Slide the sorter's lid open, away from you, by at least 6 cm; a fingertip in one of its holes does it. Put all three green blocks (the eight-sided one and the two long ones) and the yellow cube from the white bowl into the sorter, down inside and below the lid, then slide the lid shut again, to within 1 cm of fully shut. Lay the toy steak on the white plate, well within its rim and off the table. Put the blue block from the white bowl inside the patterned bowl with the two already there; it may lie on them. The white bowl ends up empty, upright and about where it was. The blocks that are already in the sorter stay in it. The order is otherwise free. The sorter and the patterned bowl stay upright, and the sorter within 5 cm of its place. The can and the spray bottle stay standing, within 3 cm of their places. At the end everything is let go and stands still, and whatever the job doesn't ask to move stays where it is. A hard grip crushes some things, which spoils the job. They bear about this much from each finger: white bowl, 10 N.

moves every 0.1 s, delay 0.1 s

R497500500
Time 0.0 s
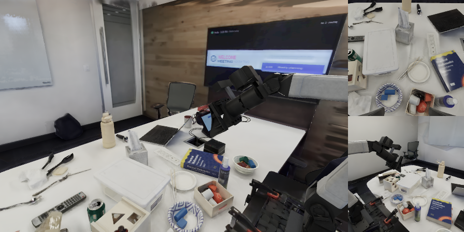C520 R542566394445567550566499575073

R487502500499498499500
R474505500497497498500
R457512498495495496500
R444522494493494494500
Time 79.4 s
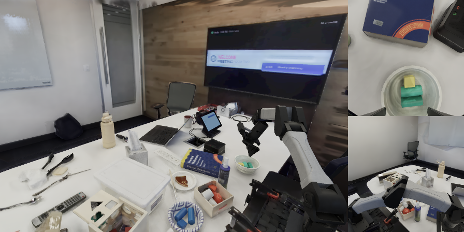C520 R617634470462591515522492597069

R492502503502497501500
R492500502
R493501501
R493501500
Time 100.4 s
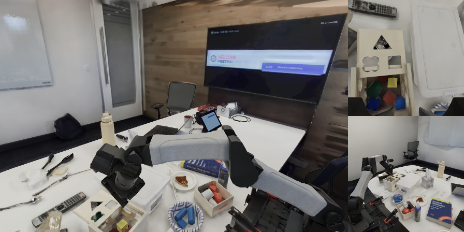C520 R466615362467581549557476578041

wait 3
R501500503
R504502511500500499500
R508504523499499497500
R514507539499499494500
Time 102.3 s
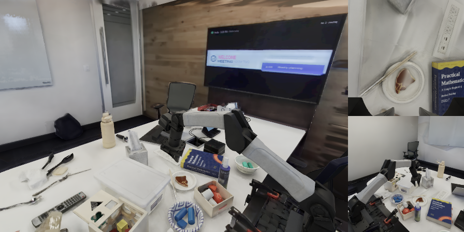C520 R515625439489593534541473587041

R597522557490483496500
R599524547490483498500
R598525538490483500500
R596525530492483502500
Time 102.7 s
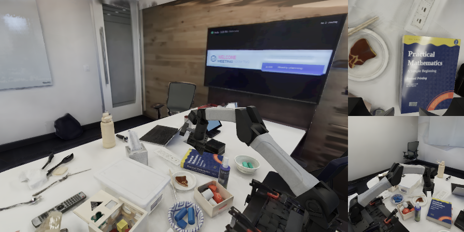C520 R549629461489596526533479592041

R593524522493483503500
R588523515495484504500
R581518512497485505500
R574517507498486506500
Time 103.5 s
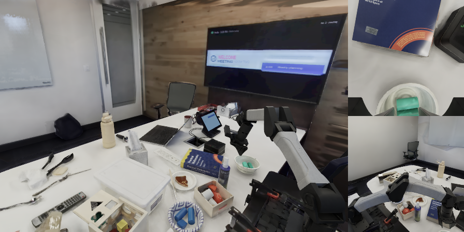C520 R608637473477596517518487598041

R526510494500492504500
R514508496500494503500
R504508496499496502500
R499507495499497501500
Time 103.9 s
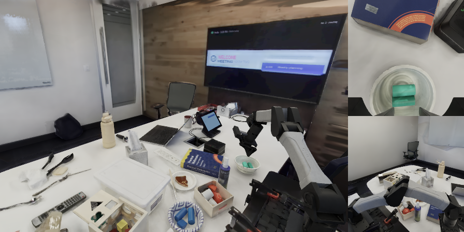C520 R617638473473595518513485598041

R498506495
R498505495
R499505495
R499506495
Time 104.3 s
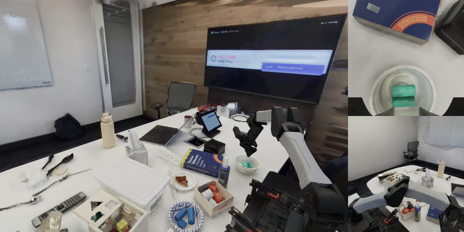C520 R617639473472595517511485598041

R499504496
R499502498
hold
R500497502
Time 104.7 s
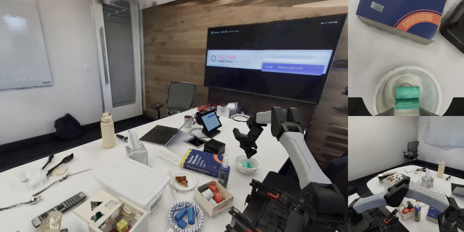C520 R617641471472595515511487599041

R500496502
R500496502
R500496502
R500496502
R500497502
R500497502
R500497502
R501505503500501500534
R502514504500502500534
R504521505499503500521
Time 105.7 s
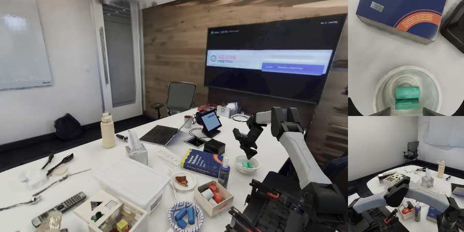C520 R617640471472595516511487599064

R505529503497503500500
R505530499496504500500
R505528497496504500500
R505522498497504500500
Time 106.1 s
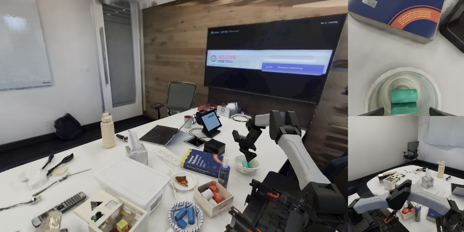C520 R617645473472595516511487599075

R505519501498503500500
R505518501498503500500
R505519500498503500500
R505520497497503500500
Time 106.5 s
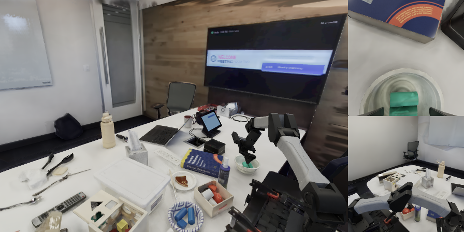C520 R617648474472595516511487598075

R505521497497503500500
R505518497498503500500
R505514497498503500500
R505512497498503500500
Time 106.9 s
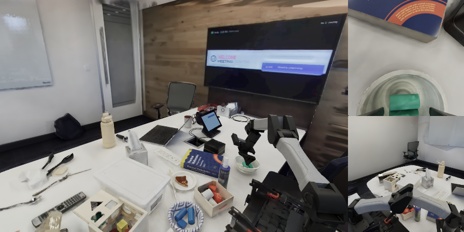C520 R617651475472595516511487599075

R505512495497503500500
R505512495497503500500
R505512495497503500500
R505511495498503500500
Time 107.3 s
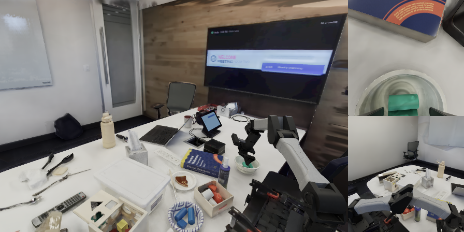C520 R617652475472595516512487598075

R503507497
R502503498
R500502498
R500502498
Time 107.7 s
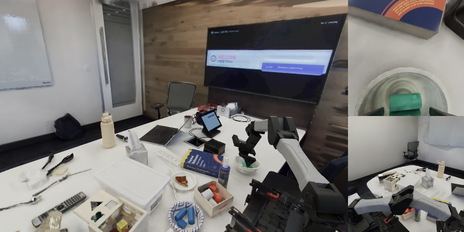C520 R618653474472595515514488598075

R500502498
R500502498
R500501498
hold
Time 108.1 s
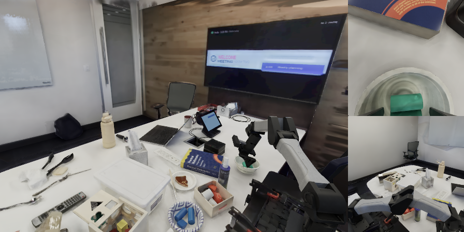C520 R618654474472595515515489598075

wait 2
R500498501
R500498501
R500499501
hold
R500505502
R501511503
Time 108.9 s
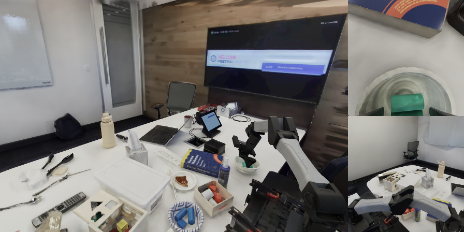C520 R619655473472595515515489598075

R501511503501500499500
R501514503
R500514502
R499516499
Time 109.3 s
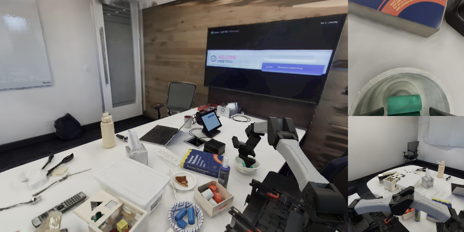C520 R619656475473595517515487598075

R499517499
R499516500
R500512504501500500500
R500506506
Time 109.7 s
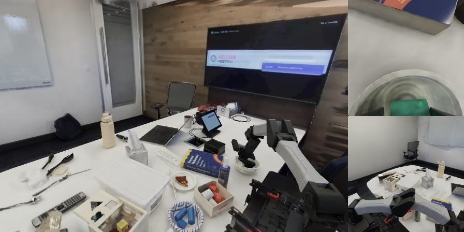C520 R619661473473595514515489598075

R500502507
R500502505
R499502504
R499502504
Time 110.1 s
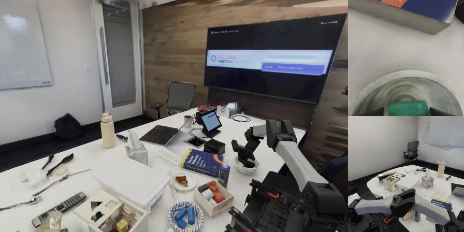C520 R619662474473595515515488598075

R499502504
R499502504
R499501503
hold
hold
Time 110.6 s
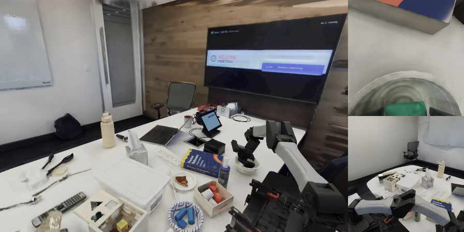C520 R619662475473595516515487598075

R499500500500500500460
R499500499500500500460
R500500499500500500460
R500500499500500500460
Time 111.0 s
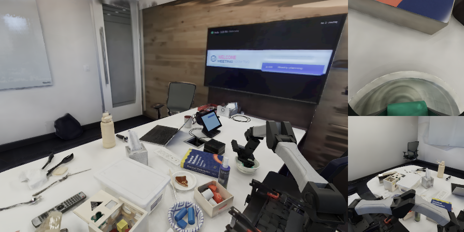C520 R619662475473595517515487598059

R500494501501499500460
R500488504502499500460
R497478504502499501490
R495467505503499503490
R492454503502499505490
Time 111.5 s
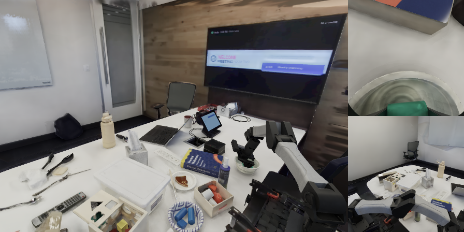C520 R619662475473595517515487598059

R488440502502499507490
R490430506505500506490
R493425510507500505490
R495428506506500503490
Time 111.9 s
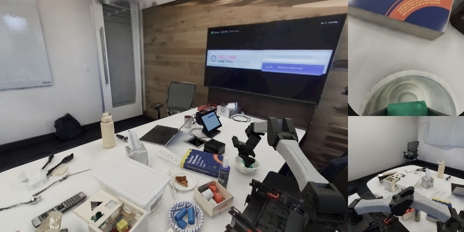C520 R617653473470594513515491598059

R495434503505500502490
R496436504506500502490
R497435504507500502490
R497428507510500501490
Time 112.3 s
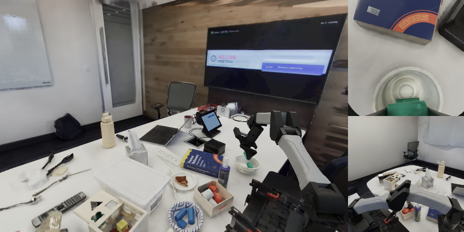C520 R617640472469594513516491598059

R497422508512500501490
R497435505510500501490
R497453502506499502490
R496474498502499502490
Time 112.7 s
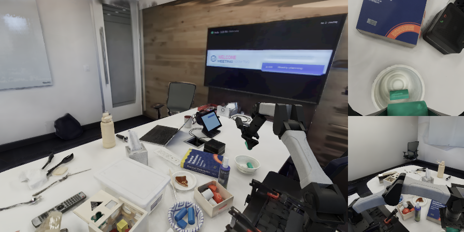C520 R617624474469593522516482597059

R496484499
R497484503503499501490
R497484503504499501490
R497484503504499502490
R498485502503499501490
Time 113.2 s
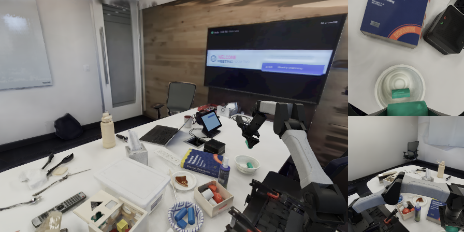C520 R617622473469593521516484597059

R498485502503499501490
R499486502
R500487502
R500492500
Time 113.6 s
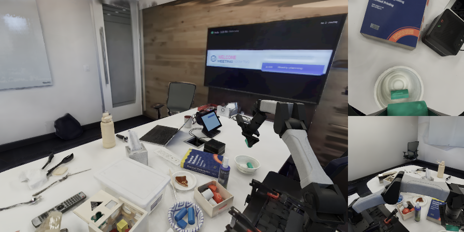C520 R616619474468592522516482597059

hold
R500505498
R500507498
R500506498
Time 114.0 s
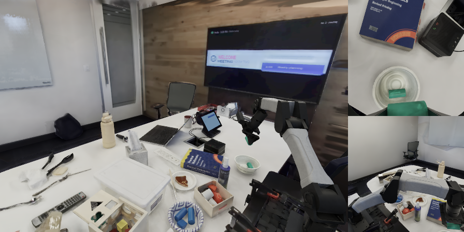C520 R616617474468591524516480597059

R500506498
R500506498
R500505498
R500504499
R500503500
R501503500
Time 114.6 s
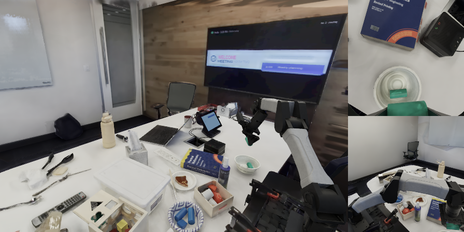C520 R616618474467592523515481597059

R501503500
R497503501
R489503501499501500490
R477503502498502499490
R461504502498503499490
R443505502498503498490
R429506499497505498490
R421506492495507498490
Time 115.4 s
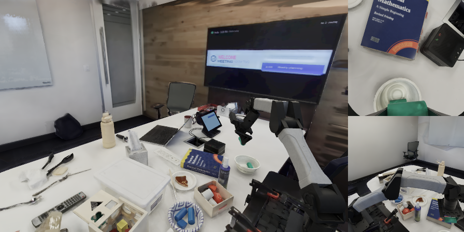C520 R603618475468592523514481597059

R414506488496509497490
R408506483497511497490
R402507477498513498490
R397508467498514498490
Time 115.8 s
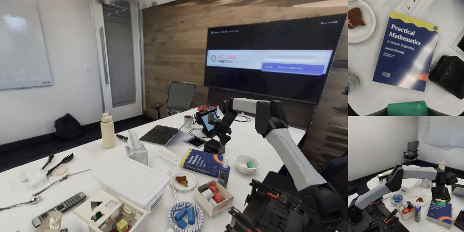C520 R571618471470593521515482597059

R394509457498515499490
R393510447498516500490
R394511439499517502490
R396511431500518503490
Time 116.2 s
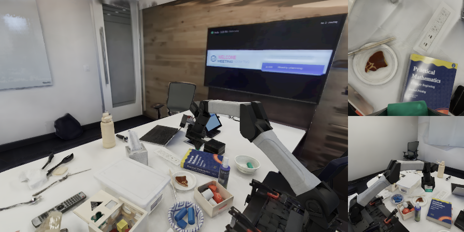C520 R533617455470593523519482597059

R401512423500518504490
R408514415499518505490
R414514411499518506490
R422514407499518507490
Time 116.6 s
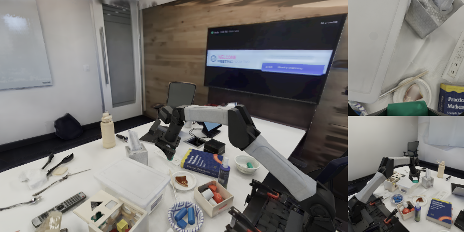C520 R497617427467591527527482595059

R430513407499517509490
R437509409499517511490
R448508412498516511490
R459510417497515509490
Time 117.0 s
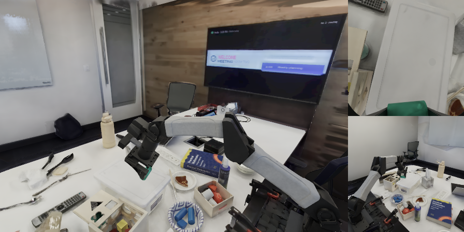C520 R472617394460587529536486592059

R467511425497514508490
R474511435497513507490
R478511448497511507490
R482509463498510507490
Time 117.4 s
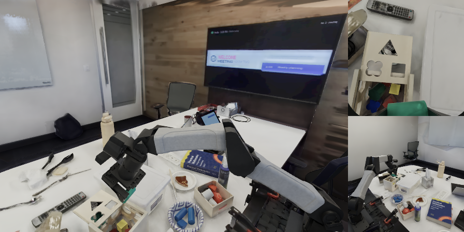C520 R461618366455585529542491590059

R488507479499509505490
R494508492499507502490
R497509500500506501490
R497509504500505501490
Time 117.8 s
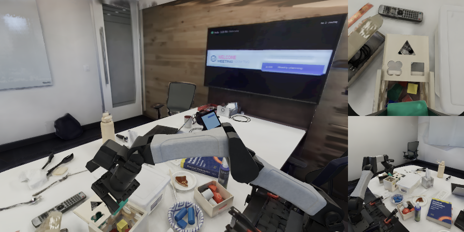C520 R458617357452583530546495589059

R498509504500504500490
R498509503500503500490
R498509503500503500490
R498509503
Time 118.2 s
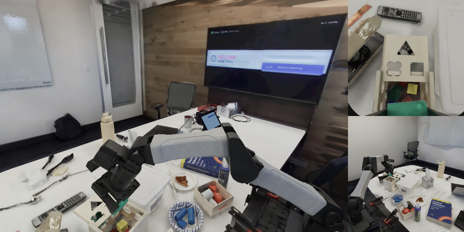C520 R458618357453583530548495588059

R498506503
R498502502
R497497502
R497496501
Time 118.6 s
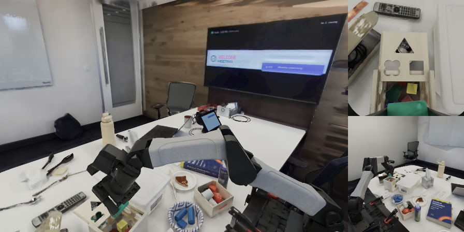C520 R458620357454583531549495587059

R499497501
hold
R502502501
R502502501
R502502501
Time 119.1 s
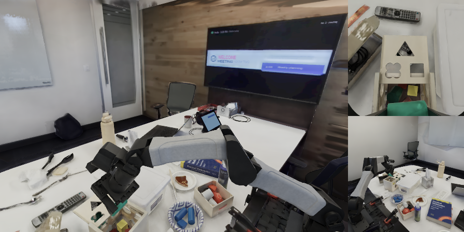C520 R457619358452582531550496587059

R502502501
R502502500
R500513502501500499490
R498523503
R498534503502500497490
R501544503502500495490
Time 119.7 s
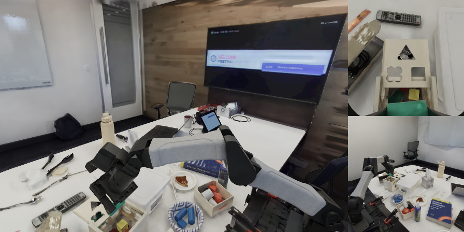C520 R455620358450581532550496587059

R501546503502500495490
R498539503502500497490
R497527503
R495519503
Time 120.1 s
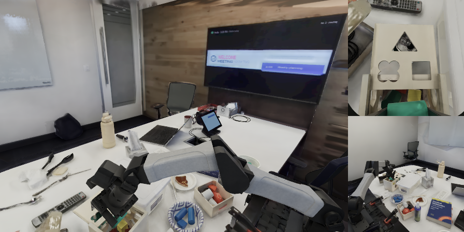C520 R456635359455583533550493586059

R493509502502499502490
R492502503502499503490
R494498502502499502514
R498499502502499501511
